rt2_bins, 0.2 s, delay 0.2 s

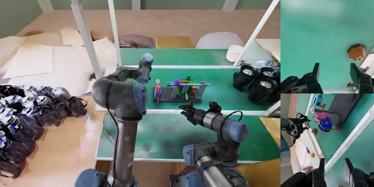R 360 -219 251, 69 46 -57, -40 -41 -82, 34. L 786 38 94, 36 20 -91, -28 96 10, 52. Camera -85 -1 914, 65 2 -76, 3 -100 -1

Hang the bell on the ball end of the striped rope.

0 128 128 128 128 128 128 157 125 141 121 131 106 143 104
